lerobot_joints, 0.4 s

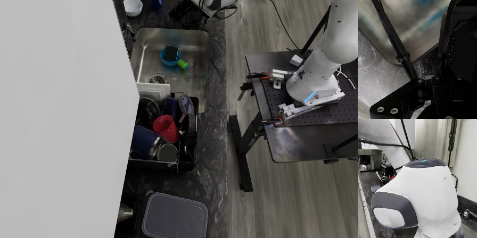R joints -34 25 -11 -130 22 171 67, 414 -448 80, 21 -22 -95, 69 -65 30, 10. Camera 598 572 926, -3 -46 -89, -100 7 0
{"j1.pos": -34.1, "j2.pos": 24.6, "j3.pos": -10.5, "j4.pos": -129.7, "j5.pos": 22.5, "j6.pos": 171.4, "j7.pos": 67.5, "grip.pos": 11}

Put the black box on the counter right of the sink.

{"j1.pos": -30.9, "j2.pos": 28.6, "j3.pos": -15.6, "j4.pos": -125.0, "j5.pos": 23.2, "j6.pos": 169.8, "j7.pos": 76.6, "grip.pos": 0}
